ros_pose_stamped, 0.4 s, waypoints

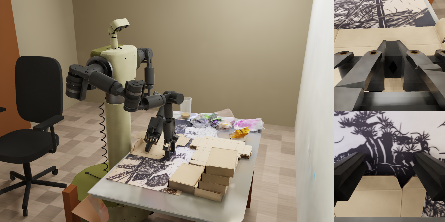R 414 -160 21, 5 -1 -100, -3 -100 1, 61. L 272 -155 24, -5 -78 -62, -100 6 1, 0. Camera 953 -1672 864, -33 88 -34, 94 35 0
right_pose: {position: {x: 0.4145, y: -0.1598, z: 0.0206}, orientation: {x: 0.999, y: -0.017, z: 0.027, w: 0.006}}
right_gripper: {position: 0.0608}
left_pose: {position: {x: 0.2723, y: -0.1552, z: 0.0235}, orientation: {x: 0.620, y: -0.654, z: 0.295, w: 0.317}}
left_gripper: {position: 0.0000}

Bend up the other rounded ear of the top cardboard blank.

right_pose: {position: {x: 0.4060, y: -0.1570, z: 0.0204}, orientation: {x: 0.999, y: -0.017, z: 0.027, w: 0.005}}
right_gripper: {position: 0.0604}
left_pose: {position: {x: 0.2741, y: -0.1536, z: 0.0218}, orientation: {x: 0.622, y: -0.658, z: 0.290, w: 0.312}}
